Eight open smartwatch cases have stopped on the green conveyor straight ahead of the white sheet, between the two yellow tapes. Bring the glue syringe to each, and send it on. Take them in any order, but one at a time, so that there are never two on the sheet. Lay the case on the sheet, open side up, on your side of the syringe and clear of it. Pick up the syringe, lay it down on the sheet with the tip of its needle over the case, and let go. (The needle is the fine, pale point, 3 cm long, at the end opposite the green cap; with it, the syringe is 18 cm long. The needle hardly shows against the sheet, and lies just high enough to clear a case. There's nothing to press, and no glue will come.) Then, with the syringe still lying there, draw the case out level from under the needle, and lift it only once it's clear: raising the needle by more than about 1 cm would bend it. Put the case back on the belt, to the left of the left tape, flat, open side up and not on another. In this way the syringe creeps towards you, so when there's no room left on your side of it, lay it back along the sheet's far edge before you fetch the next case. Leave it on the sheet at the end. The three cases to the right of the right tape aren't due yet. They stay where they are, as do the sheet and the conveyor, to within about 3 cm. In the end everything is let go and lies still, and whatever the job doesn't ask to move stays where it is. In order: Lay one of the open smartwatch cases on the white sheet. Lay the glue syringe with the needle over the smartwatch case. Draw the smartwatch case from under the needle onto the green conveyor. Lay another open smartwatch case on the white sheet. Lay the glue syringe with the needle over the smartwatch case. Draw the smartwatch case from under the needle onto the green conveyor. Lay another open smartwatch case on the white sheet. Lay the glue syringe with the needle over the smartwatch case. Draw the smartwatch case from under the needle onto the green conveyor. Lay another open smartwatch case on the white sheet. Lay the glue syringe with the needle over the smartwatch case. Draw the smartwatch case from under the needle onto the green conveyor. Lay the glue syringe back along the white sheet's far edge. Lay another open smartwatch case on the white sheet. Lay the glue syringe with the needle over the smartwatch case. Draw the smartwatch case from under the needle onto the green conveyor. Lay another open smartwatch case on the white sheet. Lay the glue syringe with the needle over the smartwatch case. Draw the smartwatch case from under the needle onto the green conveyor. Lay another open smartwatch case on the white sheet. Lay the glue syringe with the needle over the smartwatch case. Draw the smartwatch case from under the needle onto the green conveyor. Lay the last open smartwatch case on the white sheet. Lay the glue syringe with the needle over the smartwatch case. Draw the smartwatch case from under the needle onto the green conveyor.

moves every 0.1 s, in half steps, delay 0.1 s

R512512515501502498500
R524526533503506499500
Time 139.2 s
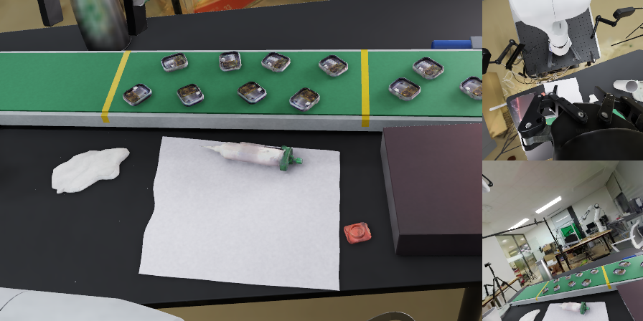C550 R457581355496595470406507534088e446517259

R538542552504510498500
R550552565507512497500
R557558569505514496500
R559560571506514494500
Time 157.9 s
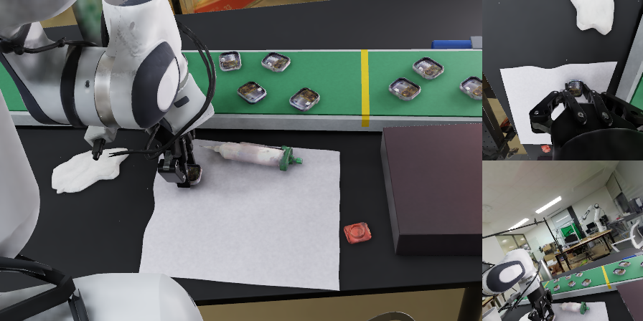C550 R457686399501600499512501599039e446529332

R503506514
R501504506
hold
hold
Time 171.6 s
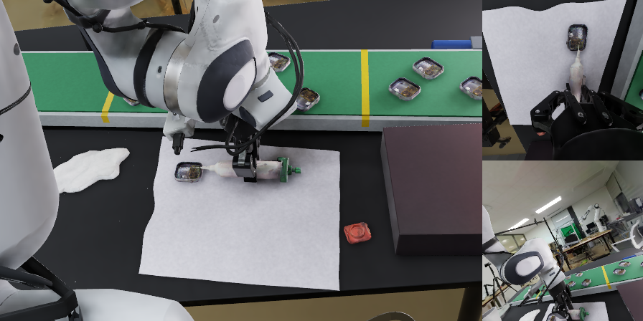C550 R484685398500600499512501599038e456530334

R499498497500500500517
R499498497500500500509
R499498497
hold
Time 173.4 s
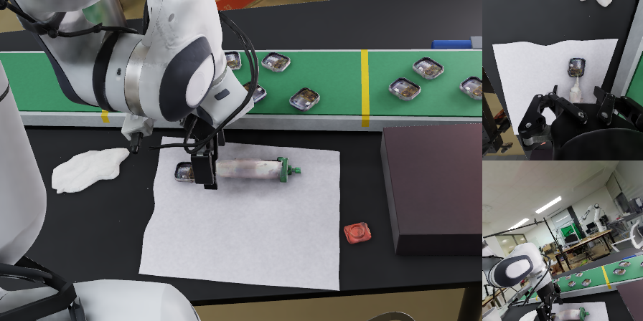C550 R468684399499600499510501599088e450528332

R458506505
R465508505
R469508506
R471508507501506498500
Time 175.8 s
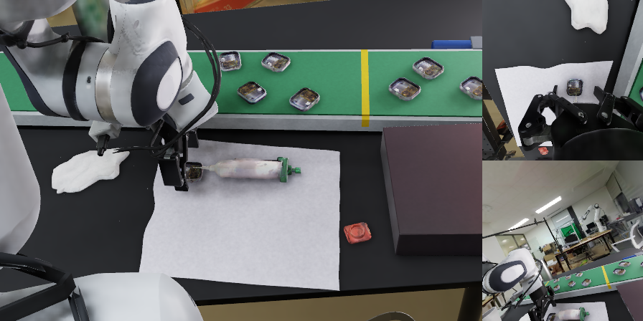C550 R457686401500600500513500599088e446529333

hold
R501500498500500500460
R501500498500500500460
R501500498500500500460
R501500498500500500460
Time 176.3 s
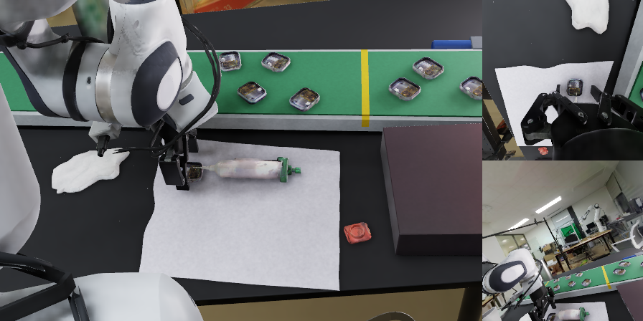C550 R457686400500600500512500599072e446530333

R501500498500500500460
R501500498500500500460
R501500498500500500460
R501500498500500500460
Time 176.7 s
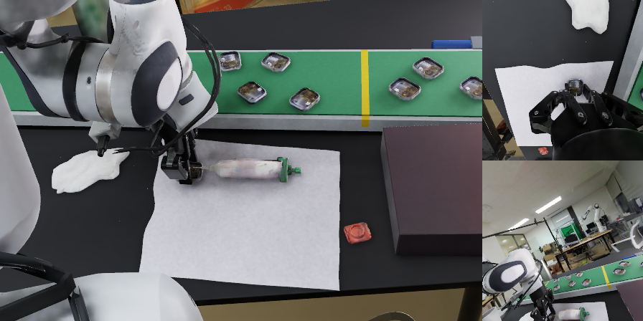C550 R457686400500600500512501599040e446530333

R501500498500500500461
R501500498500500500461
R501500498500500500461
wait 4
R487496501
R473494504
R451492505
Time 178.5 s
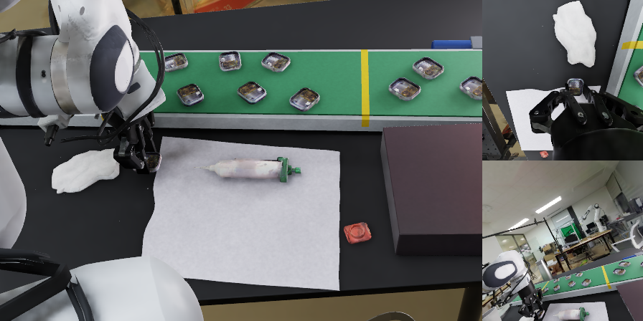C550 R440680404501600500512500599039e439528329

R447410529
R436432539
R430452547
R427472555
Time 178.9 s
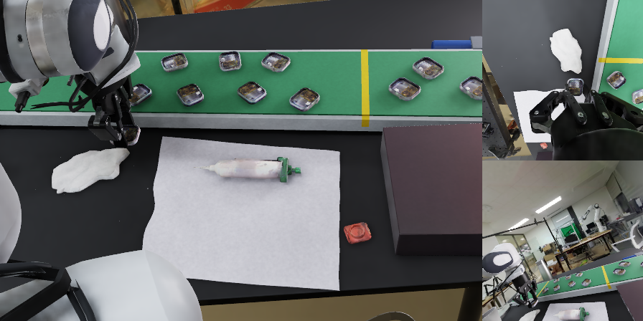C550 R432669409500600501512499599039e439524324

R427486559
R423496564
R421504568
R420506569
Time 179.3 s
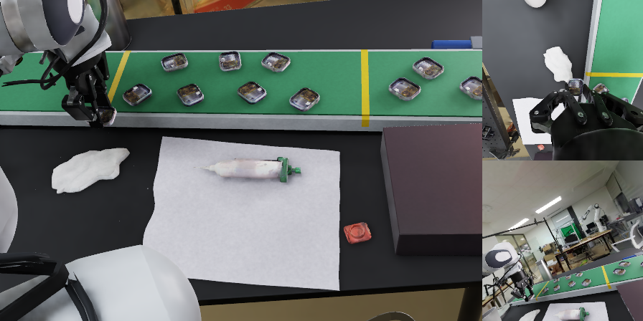C550 R422665417500600501512499599039e436526326

R419506571
R418506572
R418504572
R418504572
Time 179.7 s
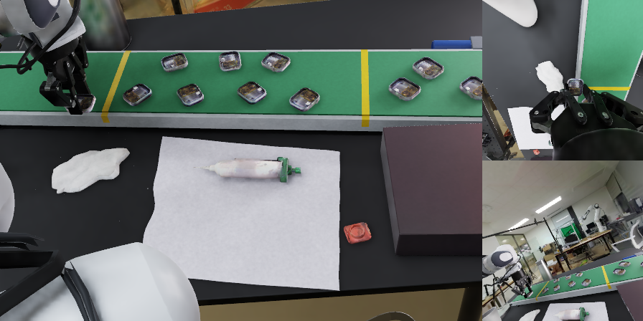C550 R412666426500600501512499599039e431531331

R418504572
R416504571
R415504573
R413504572
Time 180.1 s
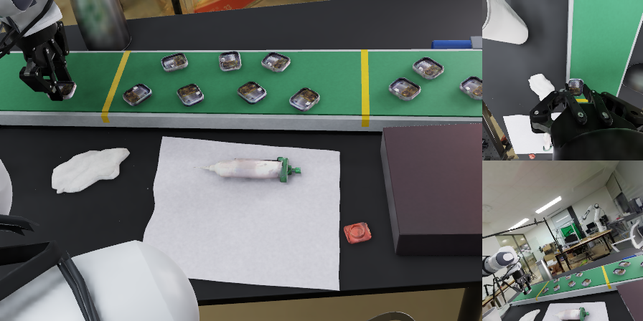C550 R402666436500600501513499599039e427537337

R413504572
R413506572
R413506572
R411506572
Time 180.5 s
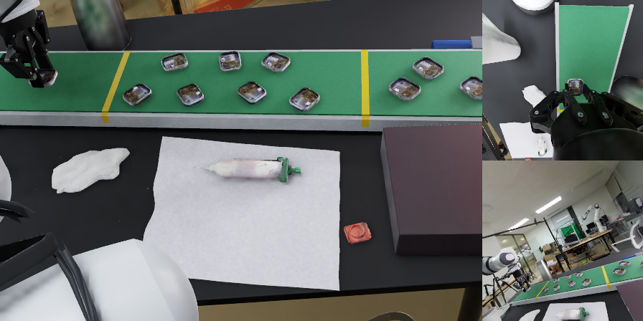C550 R391666445500600501513499599039e423545342

R411506572
R409504574
R411504572
R429506556
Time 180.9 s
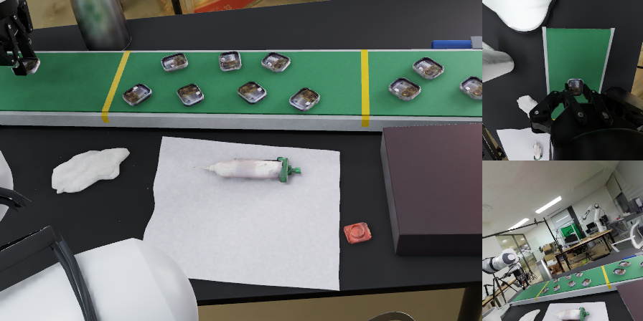C550 R381666454500600500513500599039e419556348

R433512549
R438516543
R440514539
R447512532
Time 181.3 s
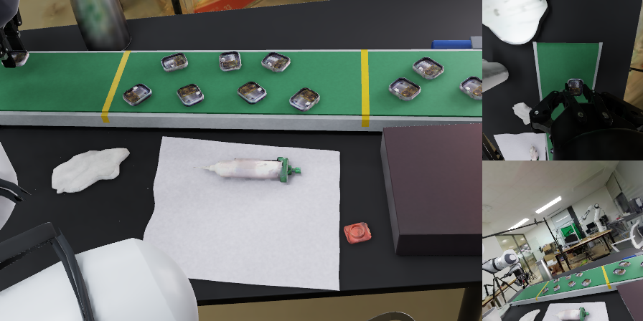C550 R374667461501600500513500599039e416567353

R458518523
R467522517
R474522509
R477520506
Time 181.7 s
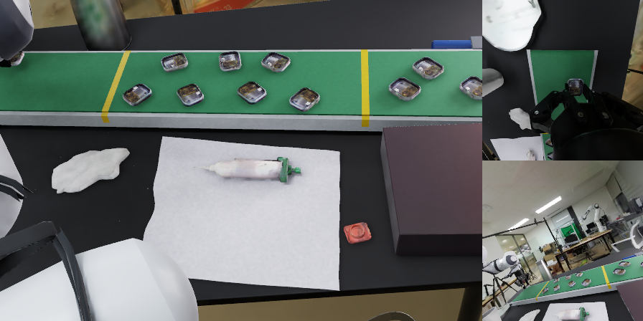C550 R371670464501600500513499599039e415577355

R476518503
R477510499
R476510496
R477512494
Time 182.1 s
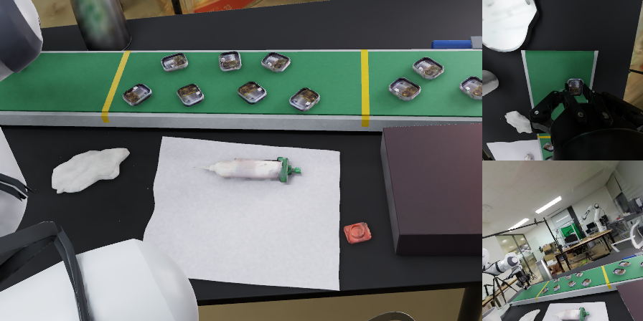C550 R370673466501600501514499599039e415582356

R478510493
R478506493
R480502494
R481498492
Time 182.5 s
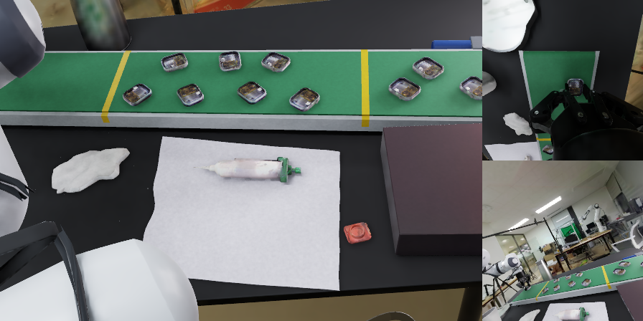C550 R370675466501600501514499599039e415583356

R479496491
R479496491
R481496492
R488498497
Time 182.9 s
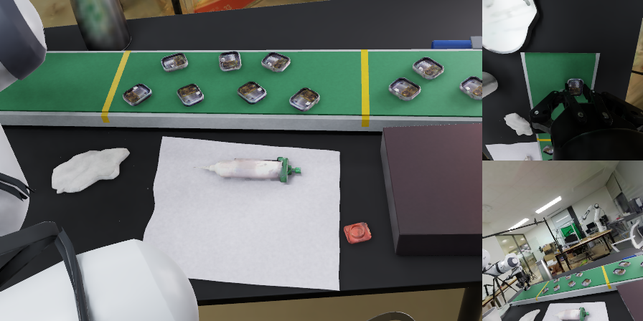C550 R369674465501600500513500599039e415584357

R494502498
hold
hold
hold
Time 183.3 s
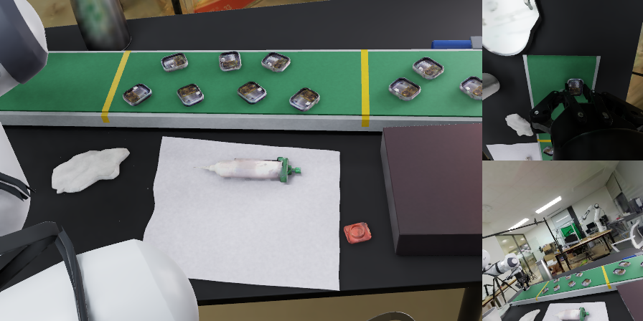C550 R368674465500600500513500599039e415585357

hold
hold
hold
R499498497500498500515
R499498497500500500515
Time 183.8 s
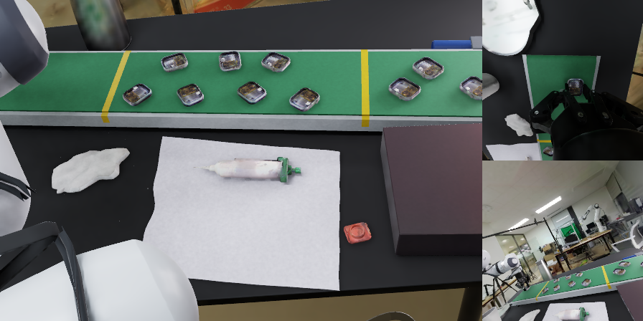C550 R368674465500600500513500599039e415586357

R499498497500500500515
R499498497500500500509
hold
hold
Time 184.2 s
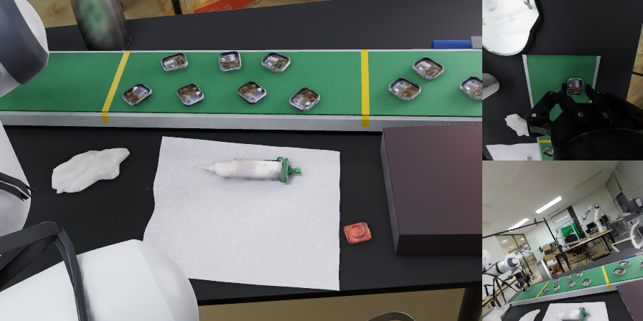C550 R368674465500600500513500599054e415585357

hold
hold
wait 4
R500484500
R502468501
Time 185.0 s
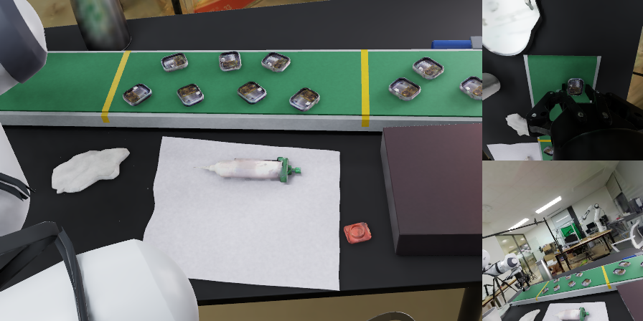C550 R367674465500600499513501599053e415584356

R517452497
R536444490500502500500
R563456482498506499500
R582472478498510499500
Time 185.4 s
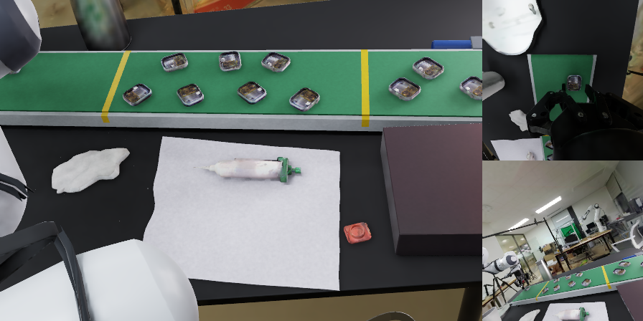C550 R369668465500600500514500599053e416579356

R595488472500512500505
R600498469499512502505
R600502466499510502505
R598500465499510502500
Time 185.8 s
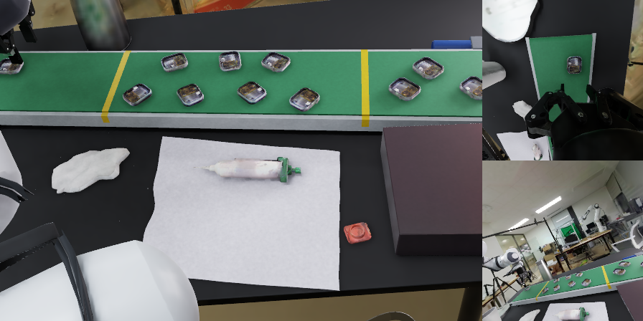C550 R382666462501600499520501598058e419566353

R597496466502510501500
R593494469503510502500
R592494470503510502500
R591494472503510502500
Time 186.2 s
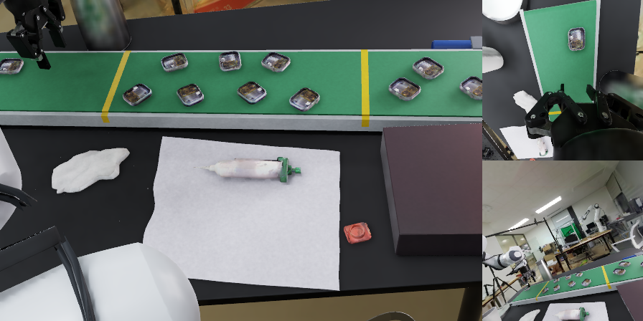C550 R396666457501600498526502596059e423556350

R592494475503510502506
R592494477503510502506
R591492479503510502506
R590492481503510502500
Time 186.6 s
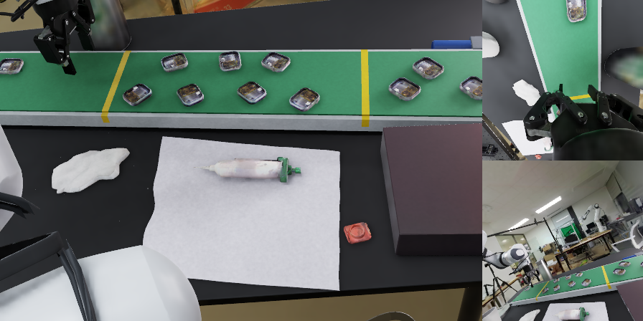C550 R410667453501600498533502594065e427549347

R588492484503510502500
R588492487504510501500
R588492487506508502500
R589492490506508502500
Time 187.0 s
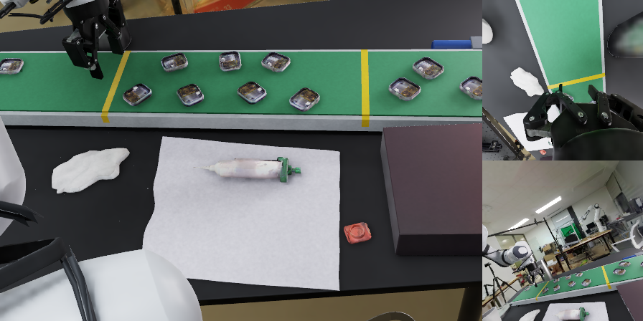C550 R424666448501600497539503592066e432544345

R589492490506508502505
R589492490506510502505
R589492492506510502506
R589492492504510501500
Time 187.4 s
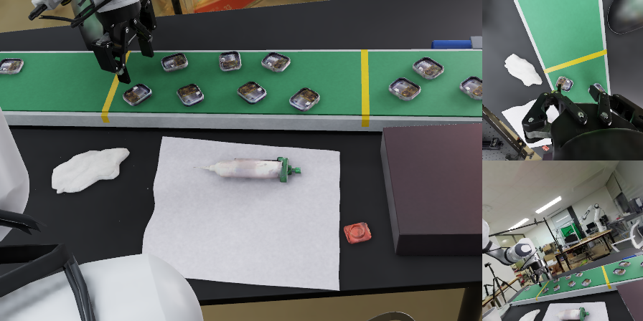C550 R437667444500600497545502589072e436540343

R589490492504510501500
R590490495504508501500
R589490497506508502500
R590490498506508502500
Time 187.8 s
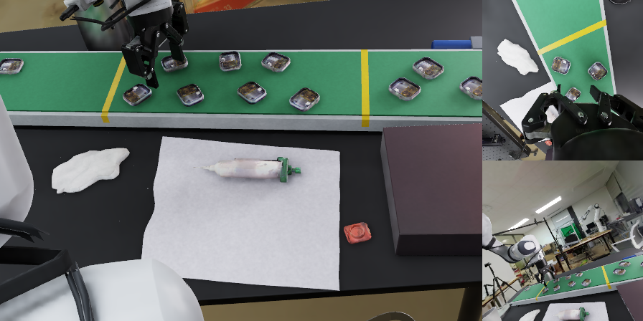C550 R451667439500600496550503586073e440537341

R592490499507510500505
R592490499507510500505
R592490499507510500505
R592490499506508499500
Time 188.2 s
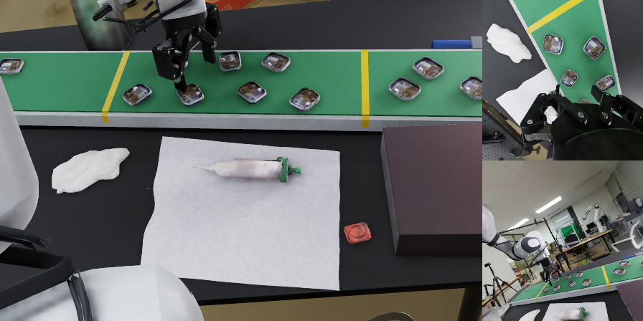C550 R464667435500600497556503583078e444535340

R594490500506508499500
R594490500506508499500
R594490503507510500500
R595492501506510499500
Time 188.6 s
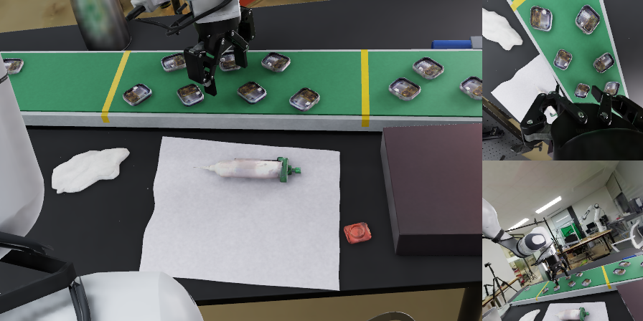C550 R477667431499600497561503579079e448534339

R597490502506508499506
R597490502506508499506
R597492502506510499506
R594492503506510499500
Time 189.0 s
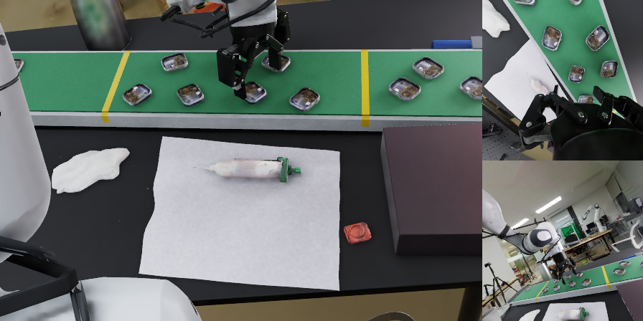C550 R491666427499600497566503575085e452534339

R572492512507508497500
R560504514507504497500
R551514517505502496500
R550522519
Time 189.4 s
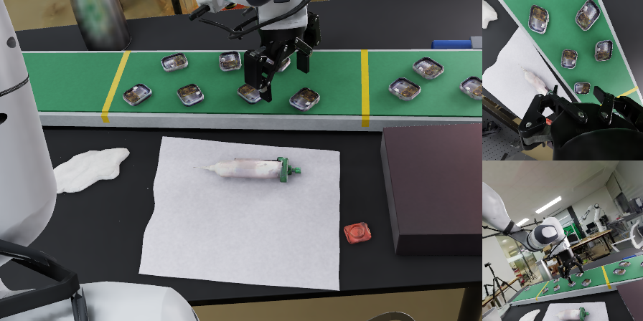C550 R500666424498600497570503571087e456534339

R548522522
R540526527
R533526529505498496500
R527526532505498496500
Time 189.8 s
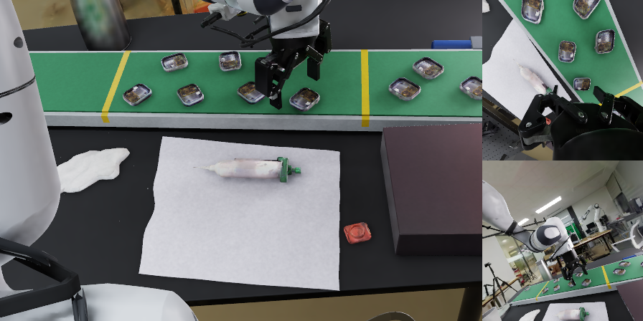C550 R504669422498600497571503570087e457535340

R523526534505496496500
R523526534505496496500
R522526536504496498500
R522524536506496499500
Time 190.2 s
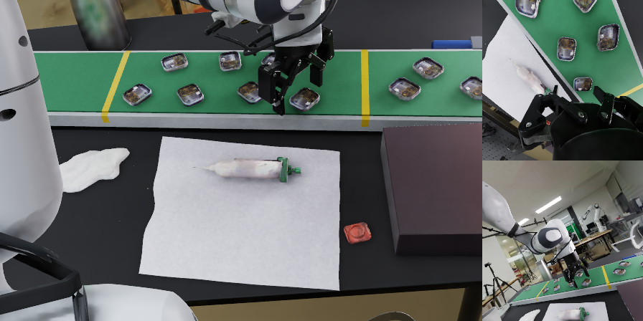C550 R505672422499600497572503570087e457536341

R522518539506496499500
R521512541507496497500
R521508541505496496500
R518506541505496496500
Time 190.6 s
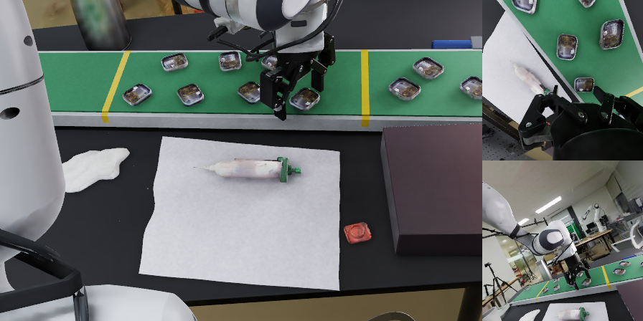C550 R505674421498600497572503570087e458537342

R518506541505496496500
R518506541505496496500
R518504538504496498500
R515502532
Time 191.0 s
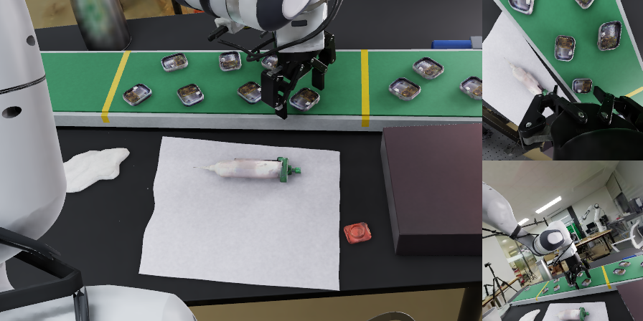C550 R506675423499600498571502570087e458538343

R512500522
R504498512
R498496503
R495496497
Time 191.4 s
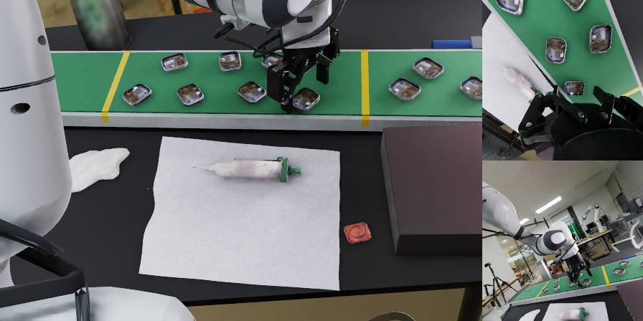C550 R508675427500600499570500571087e459541345

R494496494
R496496492
R496496492
R496496492
R496496492
R496496492
R496496492
R496496492
R496496495
R496496495
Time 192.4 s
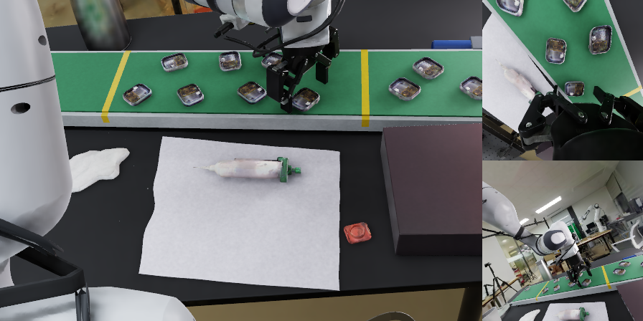C550 R508675427500600499570501571087e459541345

R498496496
R499496497
hold
hold
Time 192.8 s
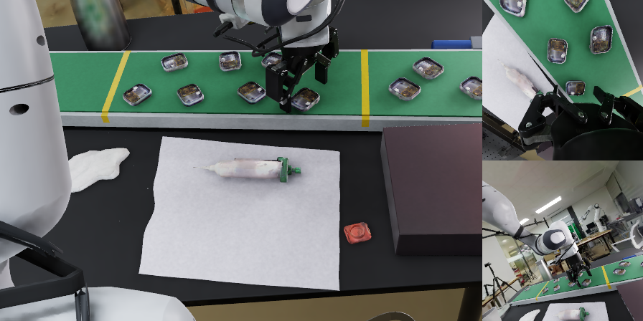C550 R507675427499600499570501571087e459540344

hold
hold
hold
R502502501501500498460
R502502501501500498460
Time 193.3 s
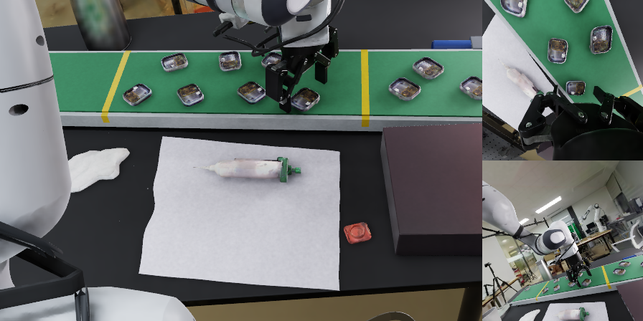C550 R507675426499600499570501571085e459540344

R502502501501500498460
R501502503501500498460
R501500503501500498460
R501500503501500498460
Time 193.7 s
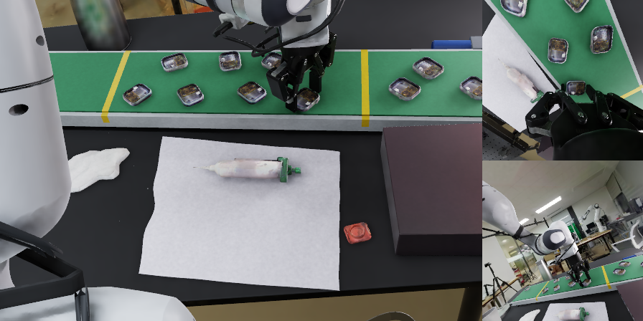C550 R507675426499600499570501571052e459540344

R502500501501500498460
R502500501501500498460
R503500502501500498460
R503500502501500498460
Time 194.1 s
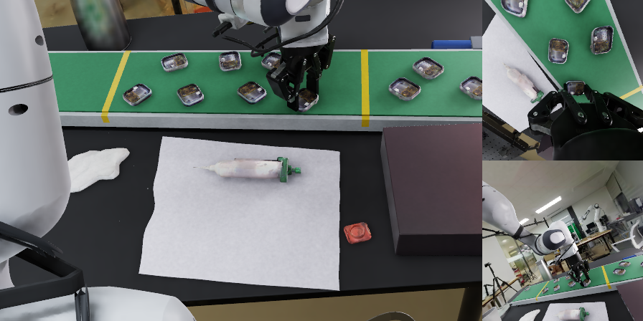C550 R507675426499600499570501571046e459540344

hold
hold
hold
hold
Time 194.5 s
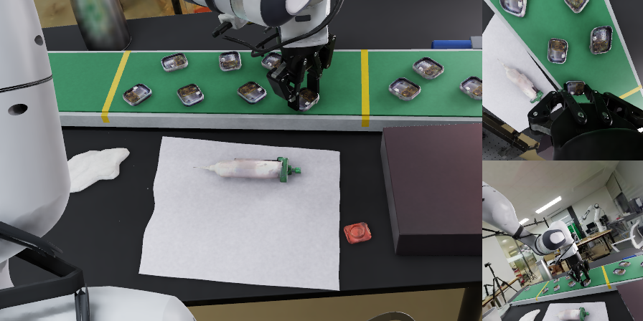C550 R507675427500600499570501571046e459540344

R498478499
R497454498
R482442488500496500490
R465438474499490502490
R441456451496482502490
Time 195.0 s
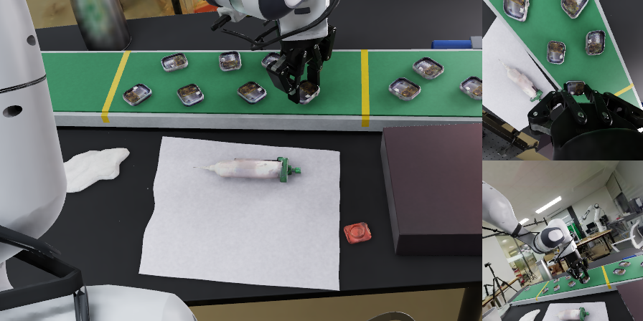C550 R507670428501600502570498572046e458538342

R428476435494474501490
R419490427494470501490
R419498427496468499490
R420500429498468499490
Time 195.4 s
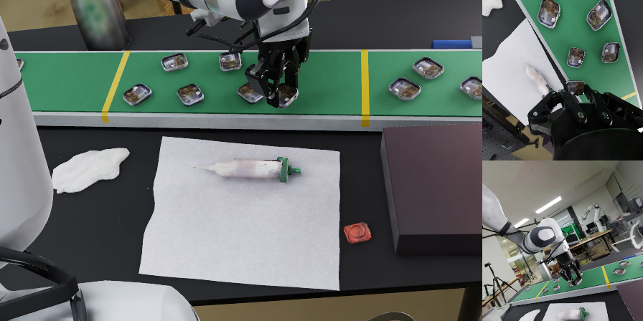C550 R497667421499600500562500579046e455531336

R420498432498468499490
R419496434500468500490
R420494437500468500490
R420494437501468498490
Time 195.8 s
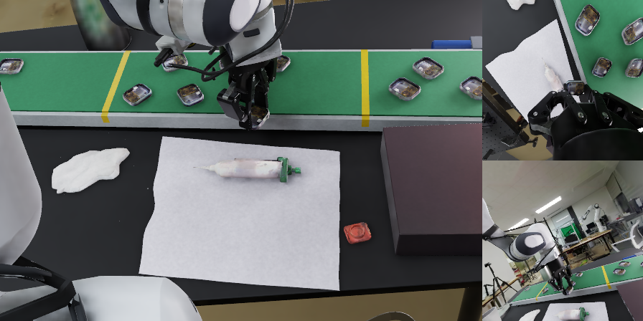C550 R485669411499600499550501587046e452527330

R421494438501468498490
R421494438501468498490
R421494438503468499490
R422494440503466499490
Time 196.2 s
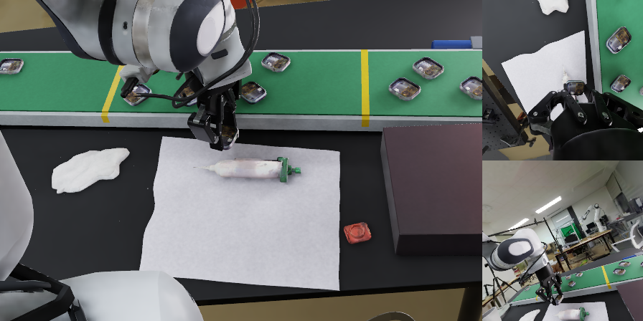C550 R473670403500600499536501593046e450523323

R424496442503466499490
R430504446501464498490
R434514451501466498490
R451532462501474498490
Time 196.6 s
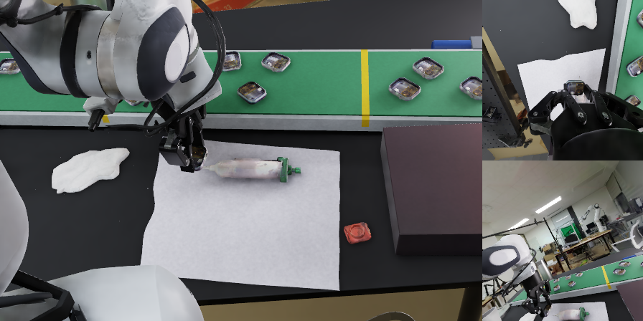C550 R461671394500600499521501598046e448520318

R465542474501484498490
R477544484501492498490
R488538497
R494538506
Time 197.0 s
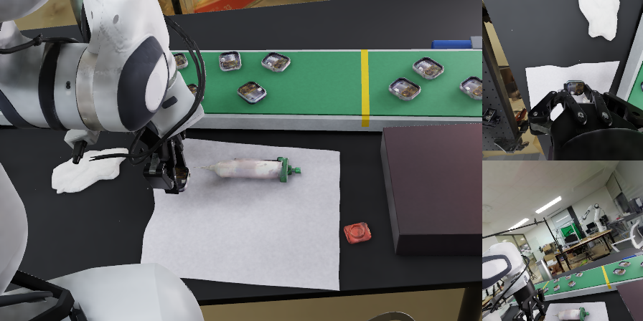C550 R455676388500600499513501599046e447521318

R498536511
R499534512
R499532512
R501530513
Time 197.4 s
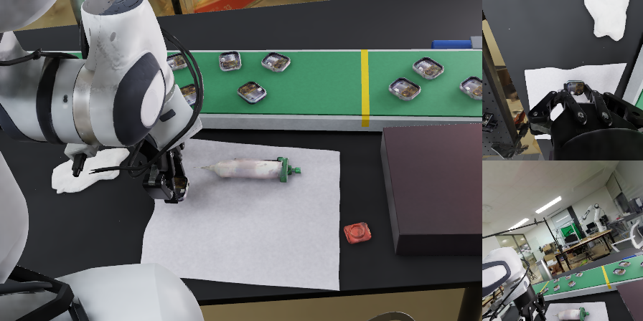C550 R454680387501600500513500599046e445522322

R502526516
R501524517
R502526518
R501522520
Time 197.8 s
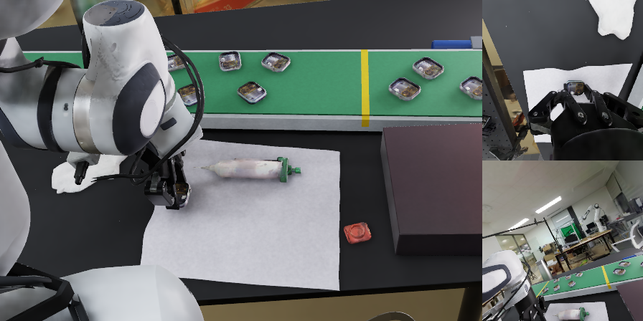C550 R454683386501600499513500599046e445524324

R501518520
R500514522
R500510522
R500510522
